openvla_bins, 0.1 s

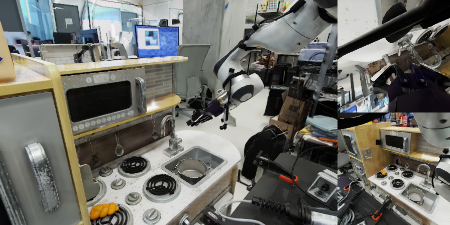R 105 53 894, -75 54 38, -53 -16 -83, 37. Camera 489, 0 -94 -35

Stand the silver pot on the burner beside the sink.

128 132 126 127 125 123 105
